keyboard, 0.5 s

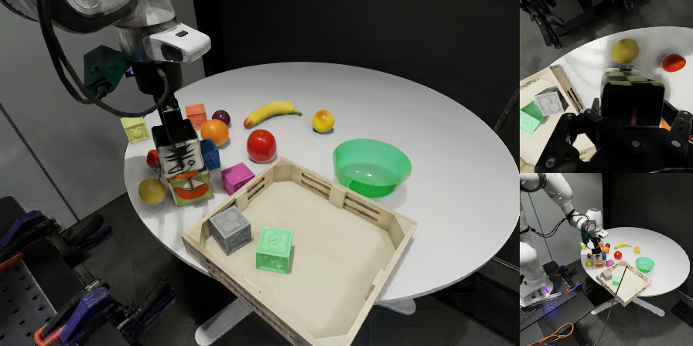R -169 325 462, -1 100 0, -40 0 92, 88. Camera 461, -2 66 75, 100 2 0

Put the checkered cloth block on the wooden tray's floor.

> x53
